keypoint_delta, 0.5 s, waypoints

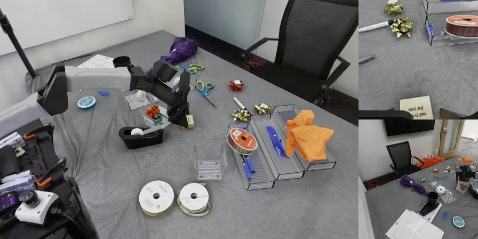R -11 593 661, 75 66 -7, -7 -2 -100, 74. Camera 624, -4 67 74, 100 6 0

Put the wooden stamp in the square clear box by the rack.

R502507501501497498502499507
